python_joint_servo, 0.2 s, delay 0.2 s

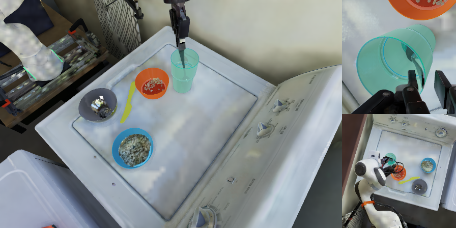R joints 16 15 19 -98 -29 119 -9, 602 303 162, 32 -20 -93, -75 54 -37, 25. Camera 868 -42 544, -30 34 -89, 75 66 -1
arm.servo_j([0.285, 0.258, 0.330, -1.713, -0.509, 2.070, -0.149])
arm.gripper.move(0.025)

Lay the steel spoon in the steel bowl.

arm.servo_j([0.285, 0.258, 0.329, -1.710, -0.509, 2.068, -0.154])
arm.gripper.move(0.022)
